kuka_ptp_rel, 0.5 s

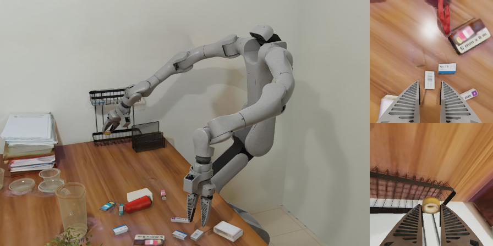R joints -15 -45 -101 -58 -32 -18 52, 688 -526 88, 39 -50 -77, 90 38 21, 42. L joints 29 63 65 -60 -137 53 55, 523 502 69, 11 8 -99, 59 -81 0, 49. Camera 1005 1686 932, -32 -88 -34, -94 34 0

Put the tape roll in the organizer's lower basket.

R: PTP_REL {A1 -1.77, A2 2.40, A3 0.12, A4 5.87, A5 0.84, A6 2.03, A7 -3.07}
R: GRIP(38.4)
L: PTP_REL {A1 0.57, A2 -1.40, A3 0.76, A4 2.13, A5 2.49, A6 -0.51, A7 -3.01}
L: GRIP(48.1)
